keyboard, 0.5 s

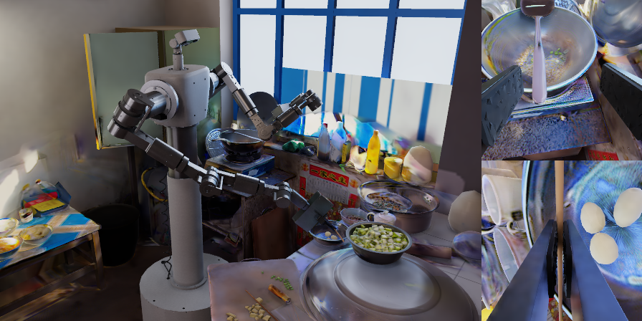R 408 924 1662, 74 66 13, -65 75 -11, 3. L 190 625 2390, -52 62 59, 75 0 66, 62. Camera 986, 0 34 94, 100 0 0

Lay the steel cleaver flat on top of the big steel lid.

R> z43 L> x1
